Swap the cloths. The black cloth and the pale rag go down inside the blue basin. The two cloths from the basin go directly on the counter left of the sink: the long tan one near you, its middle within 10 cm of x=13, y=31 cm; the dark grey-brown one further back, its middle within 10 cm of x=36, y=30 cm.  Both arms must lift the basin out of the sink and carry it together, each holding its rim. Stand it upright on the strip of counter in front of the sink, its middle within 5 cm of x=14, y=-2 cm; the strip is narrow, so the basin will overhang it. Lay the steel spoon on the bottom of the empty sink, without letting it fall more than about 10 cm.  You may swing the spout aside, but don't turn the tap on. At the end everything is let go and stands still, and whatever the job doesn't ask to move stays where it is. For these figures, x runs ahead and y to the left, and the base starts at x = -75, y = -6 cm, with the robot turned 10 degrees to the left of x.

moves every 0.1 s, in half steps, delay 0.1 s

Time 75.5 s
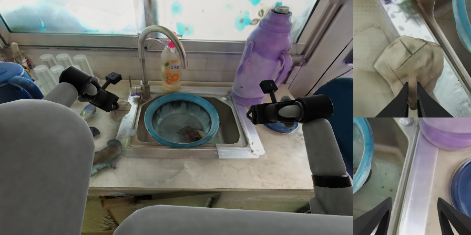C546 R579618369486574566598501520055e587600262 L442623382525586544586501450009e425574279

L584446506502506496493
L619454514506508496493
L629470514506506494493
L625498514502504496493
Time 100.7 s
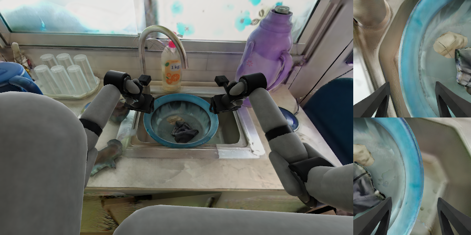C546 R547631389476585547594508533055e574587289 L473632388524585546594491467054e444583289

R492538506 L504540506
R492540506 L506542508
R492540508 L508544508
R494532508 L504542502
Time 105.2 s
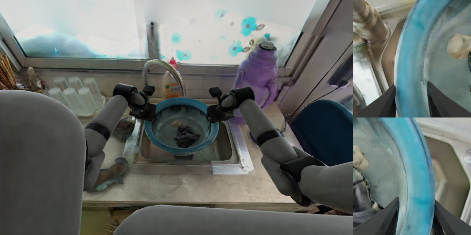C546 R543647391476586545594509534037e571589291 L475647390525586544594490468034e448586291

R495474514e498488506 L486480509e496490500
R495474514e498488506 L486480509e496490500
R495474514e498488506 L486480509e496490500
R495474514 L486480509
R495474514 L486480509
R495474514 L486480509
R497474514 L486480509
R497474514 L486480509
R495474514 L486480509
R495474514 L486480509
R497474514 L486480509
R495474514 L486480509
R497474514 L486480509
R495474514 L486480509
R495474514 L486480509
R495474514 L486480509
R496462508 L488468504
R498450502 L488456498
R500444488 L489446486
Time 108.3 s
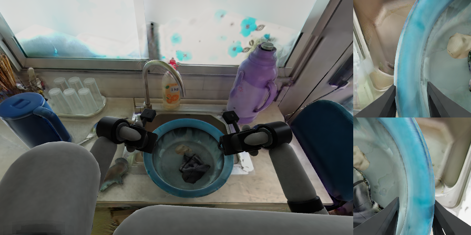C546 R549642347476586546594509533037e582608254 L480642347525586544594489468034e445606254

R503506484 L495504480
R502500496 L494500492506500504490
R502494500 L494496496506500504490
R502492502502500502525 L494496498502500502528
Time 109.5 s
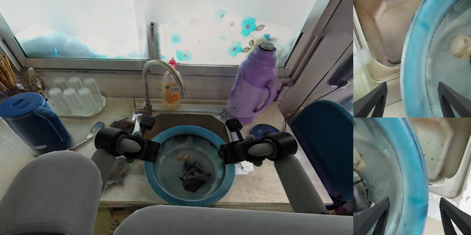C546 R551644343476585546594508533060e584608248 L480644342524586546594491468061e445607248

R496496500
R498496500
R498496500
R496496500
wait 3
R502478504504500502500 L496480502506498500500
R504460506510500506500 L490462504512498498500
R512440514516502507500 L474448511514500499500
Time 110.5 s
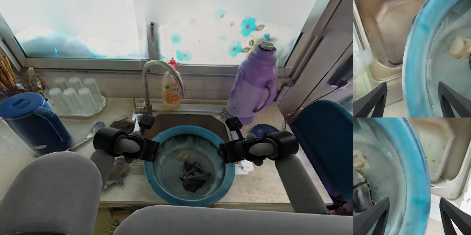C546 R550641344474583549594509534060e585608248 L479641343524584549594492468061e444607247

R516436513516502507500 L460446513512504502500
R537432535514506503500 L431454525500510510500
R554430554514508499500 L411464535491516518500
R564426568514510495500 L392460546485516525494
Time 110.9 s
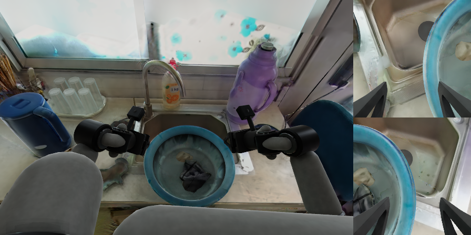C546 R556628349473576559594509532060e586607248 L469633346524583551593495464061e437601248

R563428570512510496500 L392458544483516525494
R562430568512510498500e528466555 L389458542483514525493e406354563
R565426570512510498500e532462553 L389456542483514525500e418336561
R558440558510510496500 L387452540483514527500
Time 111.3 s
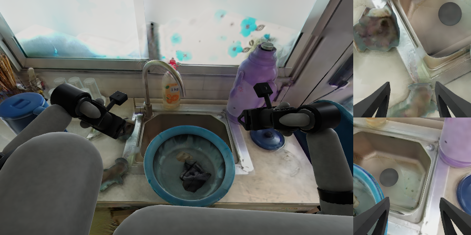C546 R568614363477571567596506527060e590603258 L449626353517591537588503453052e419579261

R550452546508508496500 L382444544485512527500
R525476523504504498500 L384440548485510527494
R514494505 L386436550485510527494
R506500500 L392432554487512524494
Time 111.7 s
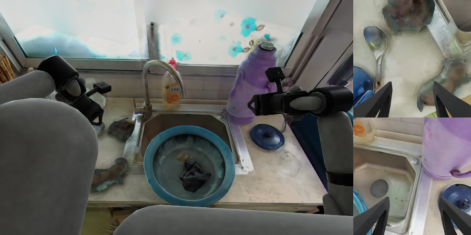C546 R575606370481568571597503523060e593599264 L426621359503598521582509444047e414553272

R506500500 L400432558489514522500
R506498502e512490500 L424446547491512518500
R506498502e512490500 L443458536493508514500
R508500500 L477478519496504506500
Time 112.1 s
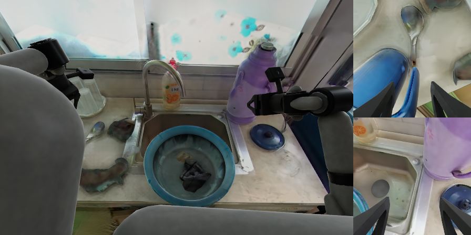C546 R575606370480568571597503524060e593599264 L407611368490599512576515436043e418542280

L494492506
L502498502
hold
hold
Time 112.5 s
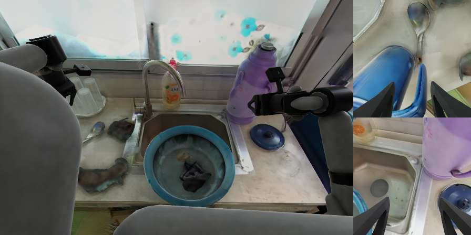C546 R575606370481568571597503523060e594598264 L404609369488599511575516436043e419541281

hold
hold
L500496502
L498496502
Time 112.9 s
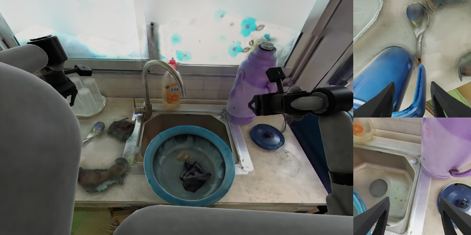C546 R576606370482568571597502523060e594598264 L405609369488599511575516435043e419541282

hold
hold
R500512500e500512500 L500512500e500512500
R498526500e500526500 L500526500e500526500
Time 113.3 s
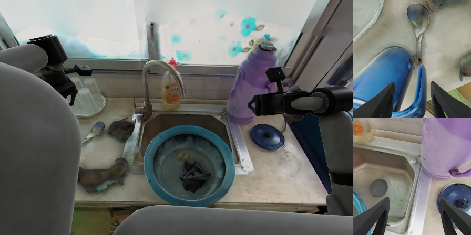C546 R576606371482568571597502523060e594599264 L405609370488599511575516436043e419542282

R498536500e502538502 L500536498e500534500
R496542500e502548504 L502542498e500542500
R498546500e500550502 L500546498e500546498
R498546498e500548500 L498542500e500544500
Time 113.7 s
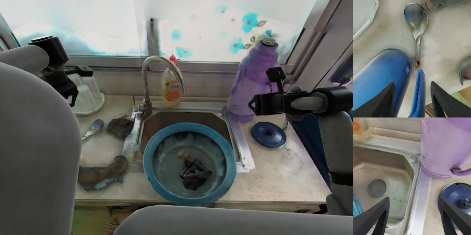C546 R576602371483567572598502522060e593594264 L405605370489599510574515435043e419537283

R498544498e502546502 L498540500e500542500
R496544498e502550504 L498544500e500546500
R498546500e500550502 L500544500e500546500
R498544500e500546502 L498542500e500544500
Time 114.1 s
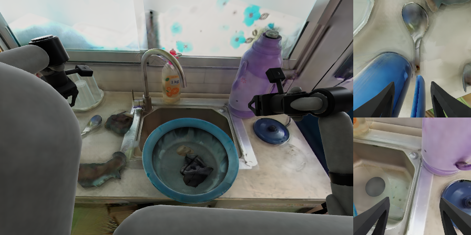C546 R575605368483568572598502521060e591597260 L404608370489599511573516434043e416540282

R498542500e502546502 L498542500e500542500
R496544498e502550504 L498544500e500546500
R498544500e502550502 L496544500e500546498
R498544500e500546502 L496542500e500544498
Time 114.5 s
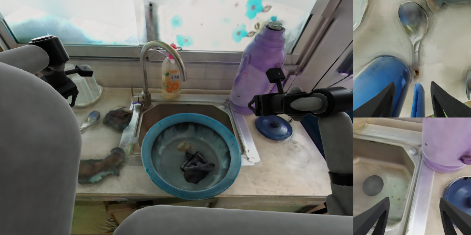C546 R575603367483568572598502521060e592594259 L404606368489599511574516434043e417537280

R498542500e500544502 L496542498e500544498
R498540500e502546502 L498542498e500542498
R496544498e502550504 L500546500e500546500
R498546500e500550502 L500546498e500546500
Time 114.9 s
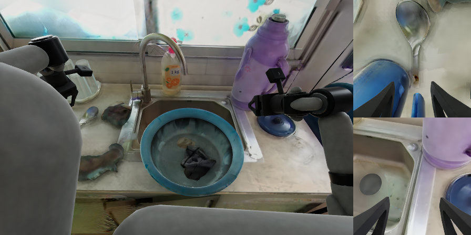C545 R578598369483568572598502521060e594590262 L407602371489599511574516434043e420533283

R498544500e500546500 L498542500e500544498
R498542498e502546502 L498540500e500542500
R496546498e502550504 L498544500e500544500
R498546500e500550502 L498544500e500546498
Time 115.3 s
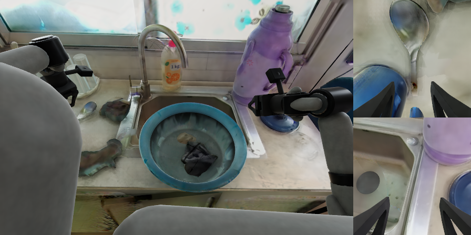C546 R576606369483568572598502521060e593597262 L406609370489599511574516434043e419541282

R498542500e502548504 L498542500e500544498
R494544500e504552506 L498546498e500546498
R498532500e502538504 L498534498e500534498
R500520500e500524502 L496518500e500520498
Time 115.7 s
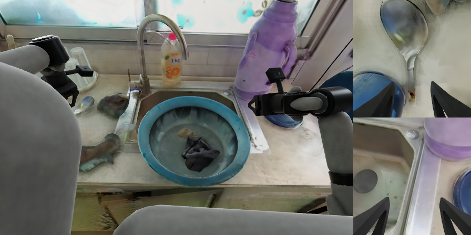C546 R575603367483567572598502521060e592594260 L405606369489599510573515434043e417537281

R498512500e500512500 L492506500e500510498
R498510498e500510500 L494506500e500508498
R500508500e500510500 L496506500e500508498
R498508500e500512502 L494506500e500508498
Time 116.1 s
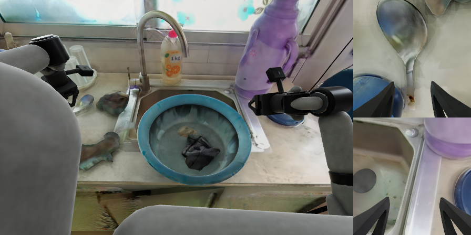C546 R580604370483567572598502521060e596596263 L410607372489599511573515434043e422539284

R498510498e502514502 L496510498e500510498
R498512498e502514502 L496510498e500510498
R498512498e504516502 L496508500e500510498
R496510500e504516504 L498508500e500510500
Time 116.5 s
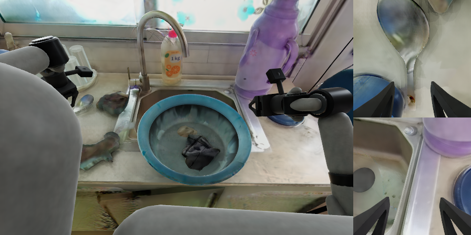C546 R580605370484568572598502521060e596596263 L409608372489599511574515434043e422540284

R496510500e502516504 L498508500e500512498
R500508500e500512502 L496506500e500508498
R500508500e500510502 L496506498e500508500
R500508500e500512502 L498506500e500508500
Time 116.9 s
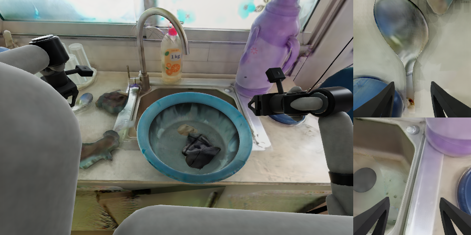C546 R578602368483568572598502521060e595594261 L408605369489599511574515434043e420537282

R498508500e502512502 L498506500e500508500
R498510498e502514502 L498508500e500510500
R496510498e502516502 L498508500e500510500
R496510498e504516504 L500508500e500510498
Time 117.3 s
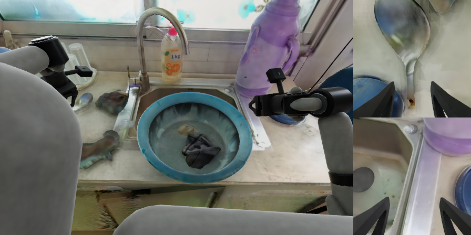C546 R578603368483568572598502521060e595594261 L407606369489599511574516434043e420537282

R498510500e502516502 L498510500e500512500
R498506500e500510502 L496502500e500506498
Re500506502 L498502500e500504498
Re500506502 L496502500e500504500
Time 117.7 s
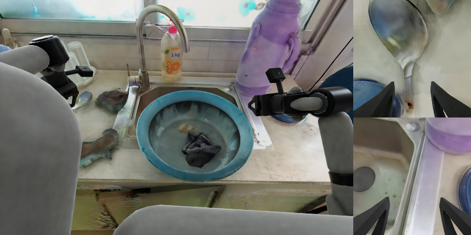C546 R570600368483568572598502521060e586592261 L400604370489599510573515434043e412535282

Re500506502 Le500502498
Re500506502 Le500502498
hold
hold
hold
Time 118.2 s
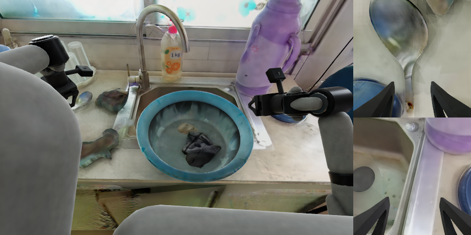C546 R570601368484568572598502520060e586592261 L400604370489599511573515434043e412535283

hold
L492516500498498506500
L484530501499496510500
L484548501497494512500
L488562497495494512500
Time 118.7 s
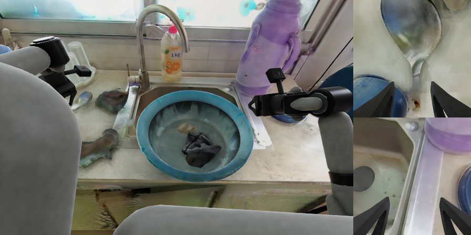C546 R570601368484568572598502521060e586592261 L396605372483598512574520435043e413537284

L494562494494496506500
L500552496
L498536500
L500528500
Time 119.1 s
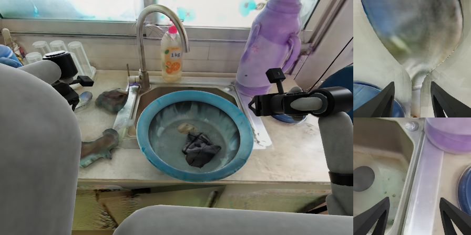C546 R570601368484568571598502521060e586592261 L394614371479597509574522437043e415541286

L502516502498500498460
L504510500498500498460
L504508500500502500474
L506506502500502500485
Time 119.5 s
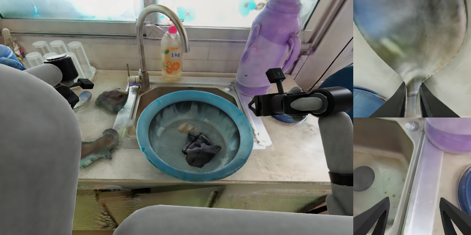C546 R570601368484568571598502521060e586592261 L394616371479597508575522437016e416543287

L508506502500502498485
L506506500500500498485
L502504500
L502504500
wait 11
L506490500
L512478499
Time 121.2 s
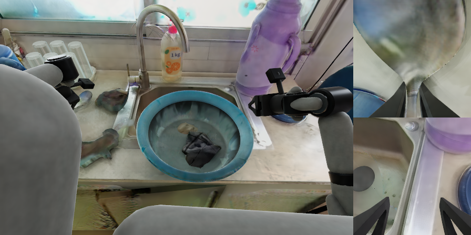C546 R570601368484568571598502521060e586592261 L394616371479597509574522436016e415543287

L516460499
L514444497
L517416487506490504490
L518398473510482505490
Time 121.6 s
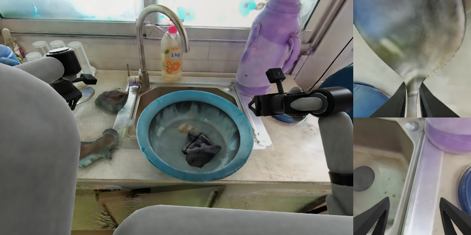C546 R570601368484568571598502521060e586592261 L399609370480598508575520437016e414539285

L525392475510484503490
L533394482510488501490
L560408501507502490490
L577422518505512482490
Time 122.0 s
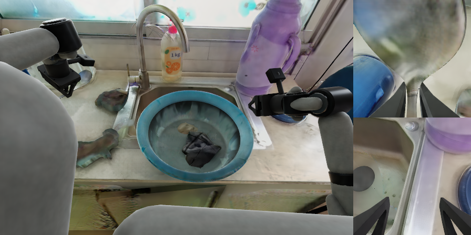C546 R570601368484568571598502521060e586592261 L407589366480597512581523446016e412529282

L580450530503522478490
L584472541503530476490
L582494541501530476490
L574504538499530478490
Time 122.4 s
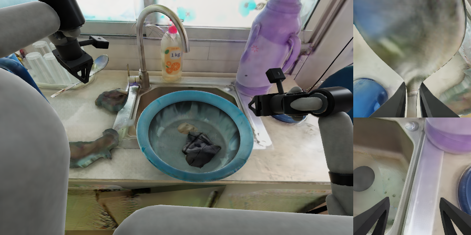C546 R570601368484568571598502521060e586592261 L424580372498599515574512433016e414525283

L580512534499532480490e519510525
L586522527499532480490e519514525
L595530517499532484490
L603540506497530488490
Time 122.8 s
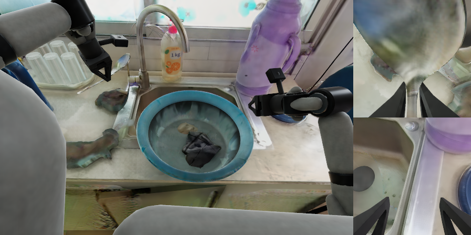C546 R570601368484568571598502521060e586592261 L441583378516598513558501418016e417528288

L606554500494528492490
L610564498490526495490
L607558514490524495490
L600552528490522493490
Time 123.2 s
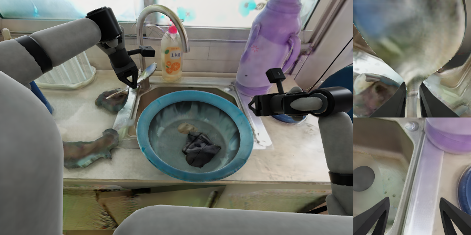C546 R570601368484568571598502521060e586592261 L462592379524597505541494409016e424534295

L598556535491526490490
L598562537491530488490
L583572523497534486490
L571584510503534486490
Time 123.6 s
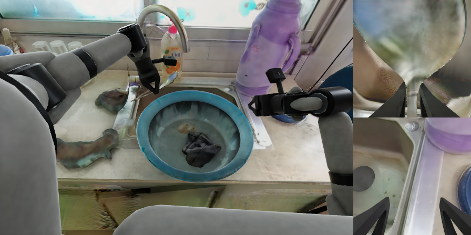C546 R570601368484568571598502520060e586592261 L480604386531595494522487403016e438542304

L544596491507534488490
L523602479509532489490
L512600465513530489490
L500600462517528489490
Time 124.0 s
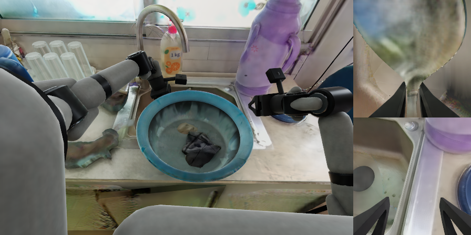C546 R570601368484568571598502521060e586592261 L491621383539592491495492400016e442553304

L487600453518530491490
L485602445518528493490
L490586459512518495490
L497572474504508500490
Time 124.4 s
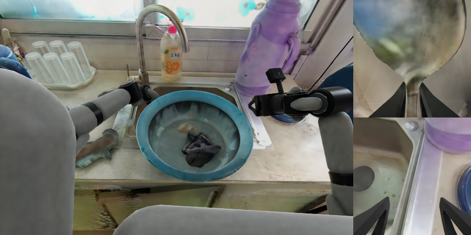C546 R570601368484568571598502521060e586592261 L490639375544590495476506403016e437562298

L501552488
L510534495
L506518500
L498506504
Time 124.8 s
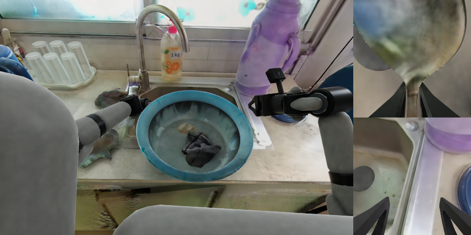C546 R570601368484568571598502521060e586592261 L490649372544590494474507404016e438567297

L496504504
L496504502
L498504502
L498504502
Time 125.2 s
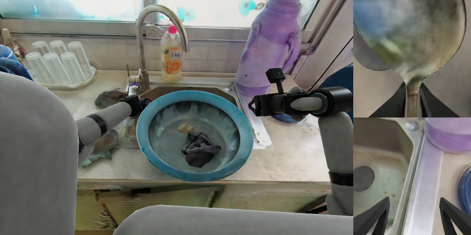C546 R570601368484568571598502521060e586592261 L490649372544590495474507404016e438567297

L498504502
hold
L500502502500500500519
L500502500500500500519
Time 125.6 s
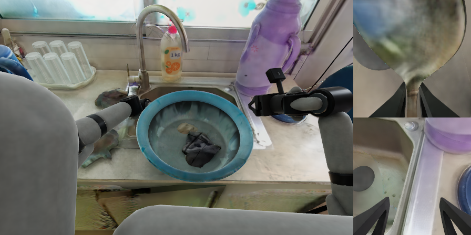C546 R570601368484568571598502521060e586592261 L490649372544590495474507404016e439567297

L500502500500500500517
hold
hold
hold
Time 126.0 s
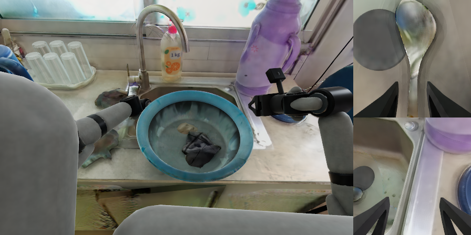C546 R570601368484568571598502521060e586592261 L490649372544590495474507404034e439567297

hold
L496474504
L493446510
L494418530490486505500
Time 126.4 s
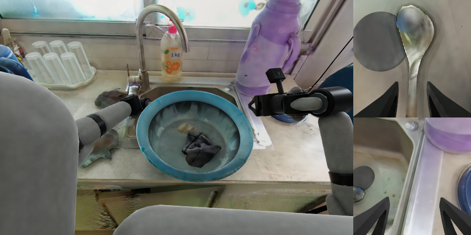C546 R570601368484568571598502521060e586592261 L491646372544589495474507404034e438566297

L497406548483474511500
L503396552483472511500
L513394551482470509500
L492400542485466513500
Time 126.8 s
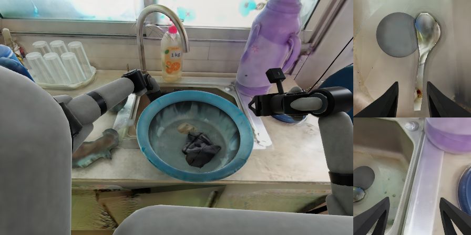C546 R570601368484568571598502521060e586592261 L489628381539592491491495401034e439556302

L484402531485466513500
L479418515491474511500
L480438505494478508500
L488472497496490504500
